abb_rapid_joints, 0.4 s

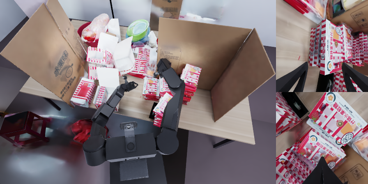R joints -96 23 116 -37 39 71 -68, 597 -309 313, -7 12 -99, 88 47 0, 0. L joints 49 -5 -46 67 83 27 -44, 594 -66 222, 42 -70 -58, -15 -68 72, 62. Camera -158 -43 1390, 50 -3 -86, -11 -99 -2
T_ROB_R: MoveAbsJ [-96.1,22.7,116.1,-37.1,38.8,71.3,-68.1], vmax, fine, tool0;
T_ROB_R: g_MoveTo 0.0;
T_ROB_L: MoveAbsJ [48.9,-5.4,-45.7,67.4,82.9,26.5,-44.3], vmax, fine, tool0;
T_ROB_L: g_MoveTo 61.6;

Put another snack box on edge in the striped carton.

T_ROB_R: g_MoveTo 0.4;
T_ROB_L: MoveAbsJ [47.1,-2.5,-43.3,62.4,85.2,21.9,-41.7], vmax, fine, tool0;
T_ROB_L: g_MoveTo 63.4;
